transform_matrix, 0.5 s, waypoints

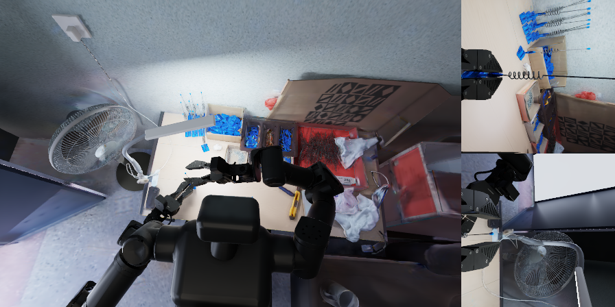R 254 162 281, 1 89 -46, 100 -3 -2, 39. L 259 185 75, 80 -50 -34, -53 -85 0, 8. Camera 37 -10 1157, 34 1 -94, 6 -100 1
right matrix: 0.035 0.999 0.015 0.254 0.462 -0.030 0.887 0.162 0.886 -0.024 -0.462 0.281; gripper: 0.039
left matrix: 0.292 -0.529 0.797 0.259 -0.179 -0.849 -0.498 0.185 0.939 0.003 -0.343 0.075; gripper: 0.008

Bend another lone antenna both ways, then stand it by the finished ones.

right matrix: 0.029 0.999 0.027 0.259 0.459 -0.038 0.888 0.126 0.888 -0.013 -0.459 0.302; gripper: 0.045
left matrix: 0.308 -0.423 0.852 0.325 -0.142 -0.906 -0.398 0.190 0.941 0.001 -0.339 0.064; gripper: 0.000
